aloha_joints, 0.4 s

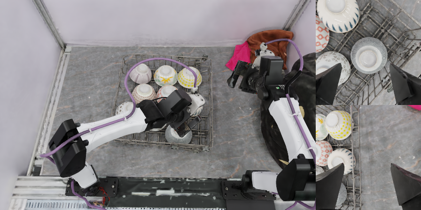R joints 1 75 65 -29 -5 16, 372 -271 218, 76 11 -64, -8 -96 -27, 85. L joints -58 94 74 -29 -4 1, 236 -45 159, 40 -52 -75, -83 -56 -5, 83. Camera -143 26 978, 48 2 -88, 2 -100 -2
[-1.010, 1.641, 1.287, -0.506, -0.064, 0.010, 0.98, 0.011, 1.313, 1.131, -0.512, -0.094, 0.274, 0.99]

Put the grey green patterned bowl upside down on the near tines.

[-0.880, 1.446, 1.267, -0.720, -0.092, -0.071, 0.99, 0.013, 1.315, 1.140, -0.509, -0.090, 0.276, 0.99]
